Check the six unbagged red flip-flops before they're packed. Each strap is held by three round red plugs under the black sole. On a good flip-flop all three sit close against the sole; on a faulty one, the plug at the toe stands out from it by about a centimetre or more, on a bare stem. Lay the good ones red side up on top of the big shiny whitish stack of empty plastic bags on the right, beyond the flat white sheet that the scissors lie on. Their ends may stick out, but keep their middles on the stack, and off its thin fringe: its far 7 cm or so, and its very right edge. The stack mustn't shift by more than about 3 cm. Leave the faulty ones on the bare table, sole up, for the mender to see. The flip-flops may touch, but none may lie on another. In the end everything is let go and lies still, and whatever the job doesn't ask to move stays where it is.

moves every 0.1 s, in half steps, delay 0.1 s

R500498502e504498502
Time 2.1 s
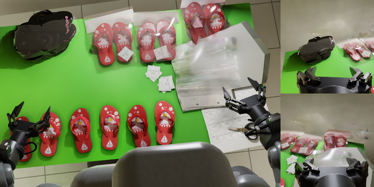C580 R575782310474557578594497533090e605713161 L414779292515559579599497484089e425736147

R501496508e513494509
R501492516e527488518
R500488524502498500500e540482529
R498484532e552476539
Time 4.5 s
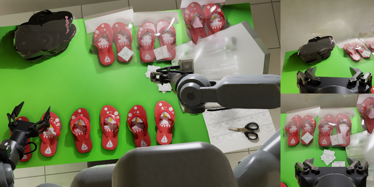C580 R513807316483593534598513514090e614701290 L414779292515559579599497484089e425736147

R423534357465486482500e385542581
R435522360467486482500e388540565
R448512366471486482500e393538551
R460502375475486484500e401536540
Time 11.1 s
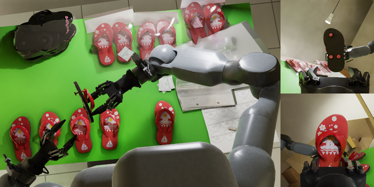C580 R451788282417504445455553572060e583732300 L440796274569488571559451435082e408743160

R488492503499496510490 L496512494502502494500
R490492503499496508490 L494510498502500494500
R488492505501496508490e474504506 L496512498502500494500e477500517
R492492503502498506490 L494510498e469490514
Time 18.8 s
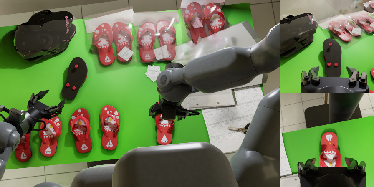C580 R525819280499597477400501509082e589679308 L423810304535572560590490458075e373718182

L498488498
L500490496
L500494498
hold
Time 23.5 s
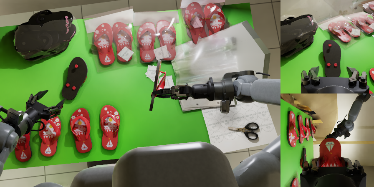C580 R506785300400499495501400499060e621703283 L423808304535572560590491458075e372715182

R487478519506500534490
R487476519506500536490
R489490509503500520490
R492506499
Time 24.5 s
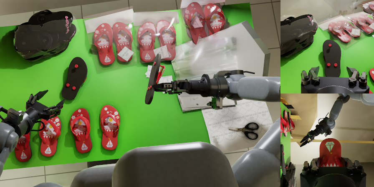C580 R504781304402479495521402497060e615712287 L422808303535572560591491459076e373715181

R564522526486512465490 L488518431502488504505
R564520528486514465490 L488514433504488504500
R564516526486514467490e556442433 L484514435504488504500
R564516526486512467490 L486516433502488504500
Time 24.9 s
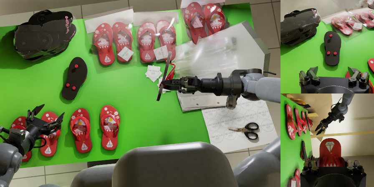C580 R517789308400507504493401509060e626700277 L420812288526572565594495467081e381712166

R564514528486512467490 L484516435502490504500
R560514530488512467490 L484516433504490504500
R560514530488512467490 L482518433504488504500
R560514528488512467490 L484518431502488504500
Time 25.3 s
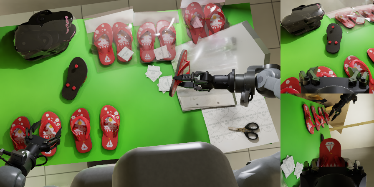C580 R530796312406534509468408522060e634692264 L416815275519570569597499474081e390707155

R558512528488512467490 L485520429500488504500
R556512528488512469490 L485520429502488504500e553478455
R554510530488512469490e512484463 L485520429502488504500e555480457
R556514526488512467490e508484474 L485522429500488504500
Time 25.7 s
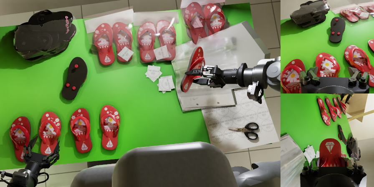C580 R543802317419558511449422535060e638688254 L414818261511569572598502482081e400701146

R554512526488508467490 L485520429502488504500
R552514527488510467490 L485520429502488504500
R552518529488510467490 L489516453500492502500
R553518523486508467490 L495508482
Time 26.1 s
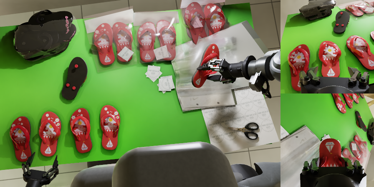C580 R556807321437577510435441547060e637684254 L411821249504568573599505490081e407698141

R557520524486508465490
R557520524486508465490
R555522522486508465490
R557524522484506465490
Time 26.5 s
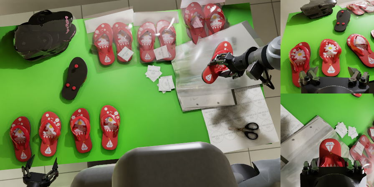C580 R567811325456590505428461557060e634679262 L411821249504568573599505490081e408698141

R555534518484506467490
R553542519486506467490
R529556510491502479490
R510568503497498492490
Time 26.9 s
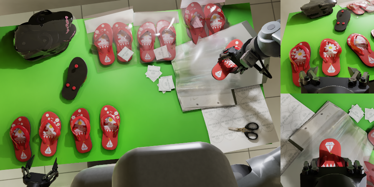C580 R579819329478597498425484564060e625674277 L411821249504568573599505490081e408698140

R504560494
R505544492
R502520498500500498518
R502508498500500498518
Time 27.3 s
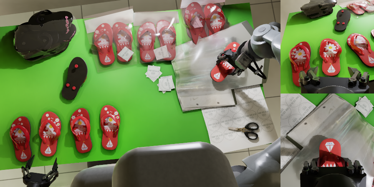C580 R580828329479598497425486564062e621677283 L411821249504568573599505490081e408698140

R498500500500500500514
hold
hold
hold
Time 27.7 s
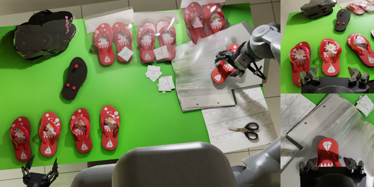C580 R579828329479598497425486564076e621676282 L411821249504568573599505490081e408698140

hold
R500474496
R502448494
R502434498
R502432496
R502458498
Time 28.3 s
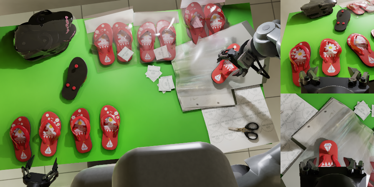C580 R580817327480598496424487564076e624672277 L411821249504568573599505490081e408698140

R500462500e507480478
R504460494e508478476
R502458500
R500476502
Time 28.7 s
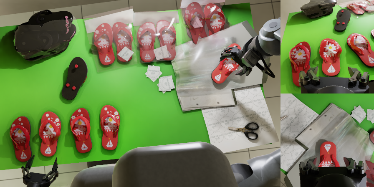C580 R581811326480598497424486564076e626669273 L411821249504568573599505490081e408698140

R500480498
R502480494
R500478498
R500482500
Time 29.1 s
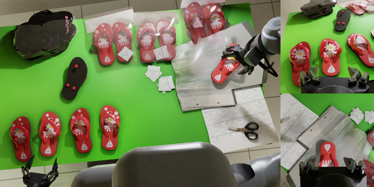C580 R581806326480598497424486564076e628668269 L411821249504568573599505490081e408698140

R502486498
R502488498
R500488498
R500488498
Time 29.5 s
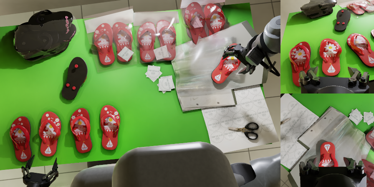C580 R581803326479598497424486564076e628667267 L411821249504568573599505490081e408698140

R500490498
R500494498
hold
hold
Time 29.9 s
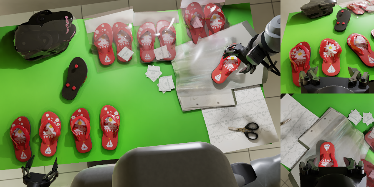C580 R581802326479598497424486564076e629666266 L411821249504568573599505490081e408699141

hold
L501512522498500500500
L501522544
L500524558498498500500
L501528552
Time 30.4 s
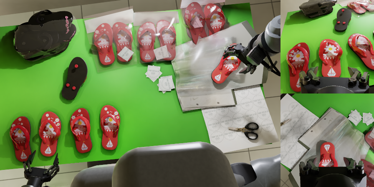C580 R581802326479598497424486564076e629666266 L411825255504570572599505490081e406705143

L501528542
L498532530498500502500
L497534518
L499532514
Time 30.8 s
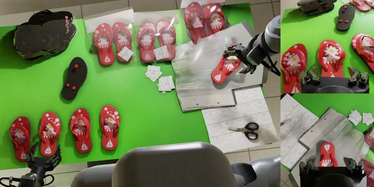C580 R581802326479598497424486564076e629666266 L411831263503570571599505490081e404714146

L498520504500500500462
L498508502500500500462
L498502500500500500473
L500500500500500500485
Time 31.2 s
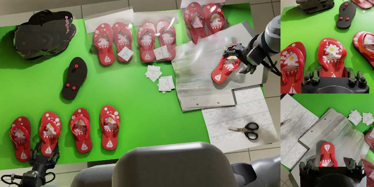C580 R581802326479598497424486564076e629666266 L411834263503570571599505490059e403715147

L500500500500500500485
L500500500500500500485
L506460504501500492490
L513422509503500486490
L523418519506500476490e505460486
L535436524506498466490e505482492
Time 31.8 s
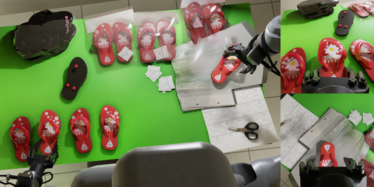C580 R581802326479598497424486564076e629666266 L415823265512568572599493490059e403711146

L530452526508496466490
L533460524508498466490
L531462524506498464490
L528462528508498464490
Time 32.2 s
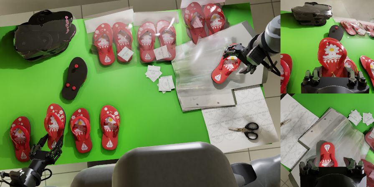C580 R581802326479598497424486564076e629666266 L423814270527559576594467492059e403711146

L528462526508498466490
L528464526508498466490
L530464526506500464490
L533466524506500464490
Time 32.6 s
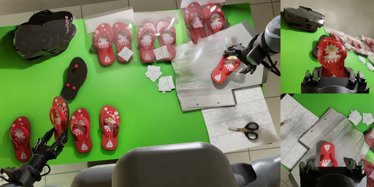C580 R581802326479598497424486564076e629666266 L430806275541546579582444490059e402714148

L533464524506498464490e510532507
L535466524506498464490e514536505
L532464526508498464490
L533464524508498464490
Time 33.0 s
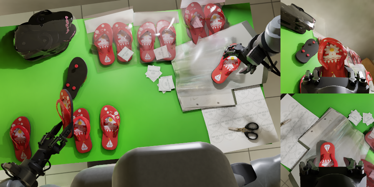C580 R581802326479598497424486564076e629666266 L437798280550529581565425487059e403721150

L535464524506498462490
L535464524506498462490
L535464524506498464490
L535466524506498464490
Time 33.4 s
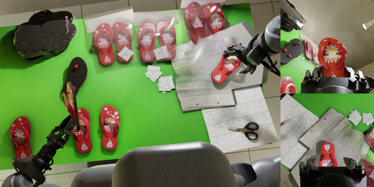C580 R581802326479598497424486564076e629666266 L445790285555511583542411484059e405729152

L535464524506498462490
L535464524506498462490
L535462524508498462490
L535462524508498462490
